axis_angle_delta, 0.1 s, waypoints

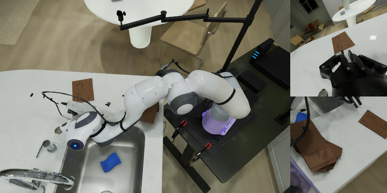R 618 -478 49, -35 -80 -49, -73 56 -39, 23. Camera 681 196 1039, -33 -44 -84, -81 59 1

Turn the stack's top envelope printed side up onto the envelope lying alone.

position: -3.5 4.3 2.1; rotation: -0.43 -0.61 -0.66 13.9; gripper: 2.3
